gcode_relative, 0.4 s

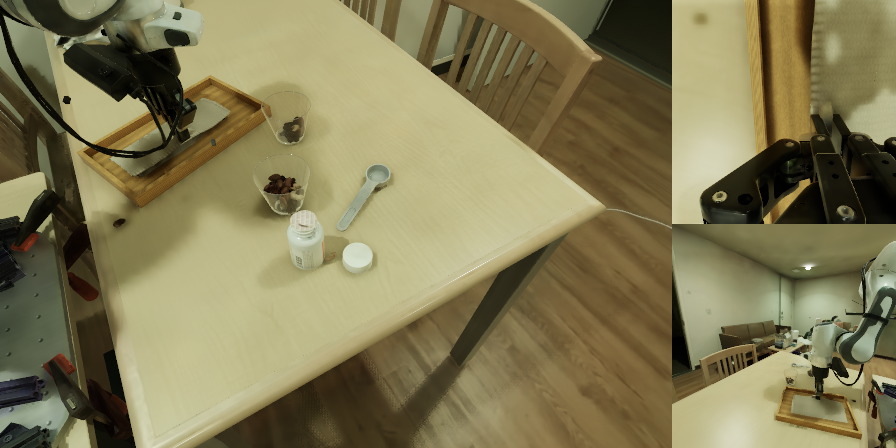R 393 199 42, -2 -1 -100, -34 94 0, 9. Camera 354 -435 502, 30 53 -79, 86 -50 -1

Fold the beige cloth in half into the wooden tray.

G91 G1 X-0.3 Y0.2 Z-1.0 A0.0 B0.0 C0.0 S0.0
